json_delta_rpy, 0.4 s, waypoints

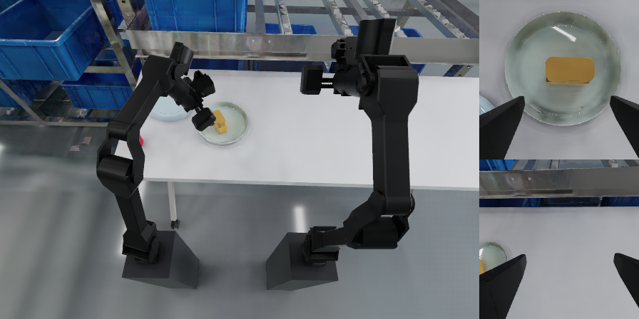R 355 -245 279, 76 3 -65, 3 -100 -1, 86. L 395 90 91, 20 -40 -89, -87 -49 3, 84. Camera -132 -14 718, 50 -1 -87, 1 -100 2

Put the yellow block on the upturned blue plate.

{"right": {"position": {"x": 0.0, "y": 0.1, "z": 0.1}}, "left": {"position": {"x": 14.5, "y": -38.9, "z": -61.9}, "rotation": {"roll": 0.0, "pitch": 0.0, "yaw": -2.1}, "grip": 0.99}}
